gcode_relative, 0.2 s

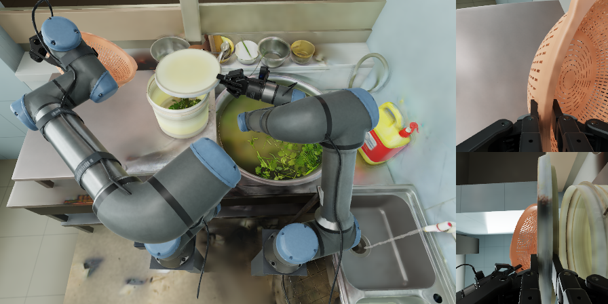R 567 58 478, 30 95 2, -3 3 -100, 15. L 470 523 564, 38 41 -83, 92 -27 29, 14. Camera -137 6 1202, 47 1 -88, 4 -100 1

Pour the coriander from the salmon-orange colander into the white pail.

T1 G91 G1 X-8.8 Y25.1 Z-1.5 A0.1 B0.0 C1.9 S0.3
T2 G91 G1 X-24.1 Y18.6 Z-49.7 A-7.6 B-4.6 C4.7 S0.0
